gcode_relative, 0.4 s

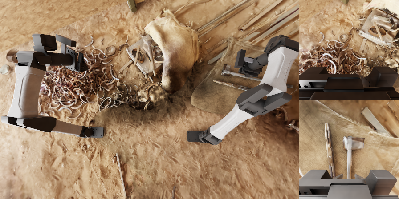R 392 -639 67, 2 7 -100, 96 -27 0, 40. L 393 333 203, 43 -20 -88, -42 -91 1, 50. Camera 119 -126 794, 15 11 -98, 2 -99 -11

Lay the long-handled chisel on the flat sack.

T1 G91 G1 X-24.2 Y14.6 Z40.2 A-3.2 B-6.2 C-4.1 S46.5
